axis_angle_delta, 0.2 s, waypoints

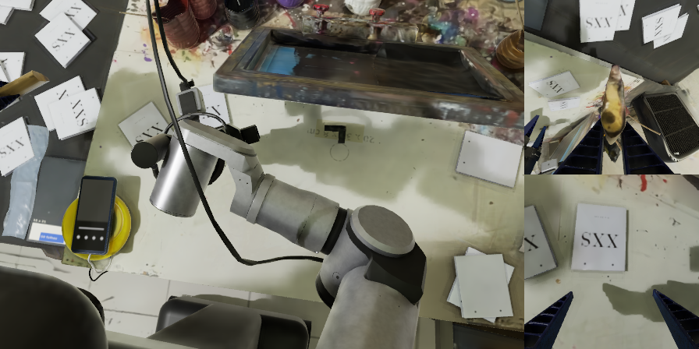R 388 7 60, 44 12 -89, 42 -90 8, 103. L 386 363 194, 55 -27 -79, 73 62 29, 21. Camera 175 -177 875, 19 10 -98, 16 -98 -7

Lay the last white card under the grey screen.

right position: -4.0 -4.1 1.3; rotation: -0.23 0.83 0.50 12.9; gripper: 10.3
left position: 0.0 0.0 0.0; rotation: 0.24 0.21 0.95 0.1; gripper: 0.0
